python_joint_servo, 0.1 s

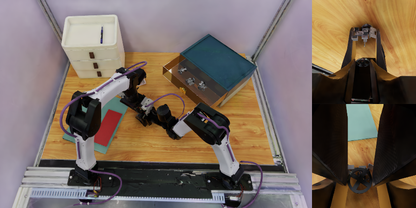R joints 49 124 51 59 -10 -6, 321 108 27, 48 84 -24, 87 -48 6, 45. L joints -27 113 90 -67 2 -85, 312 99 78, -1 -4 -100, 85 -53 1, 24. Camera -164 1 957, 51 2 -86, 3 -100 -1
right.servo_j([0.859, 2.166, 0.894, 1.027, -0.182, -0.106])
right.gripper.move(0.045)
left.servo_j([-0.475, 1.972, 1.576, -1.164, 0.035, -1.489])
left.gripper.move(0.024)

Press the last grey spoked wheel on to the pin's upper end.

right.gripper.move(0.040)
left.servo_j([-0.449, 1.990, 1.580, -1.148, -0.001, -1.490])
left.gripper.move(0.018)
